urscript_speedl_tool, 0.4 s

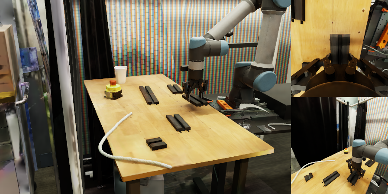R 250 470 1332, 1 100 0, 93 -1 37, 60. Camera 530, 0 33 94, 100 0 0

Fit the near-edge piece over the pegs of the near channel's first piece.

speedl(in_tool([0.005, 0.001, -0.003, 0.01, 0.00, 0.03]), a=5)
rq_move(195)
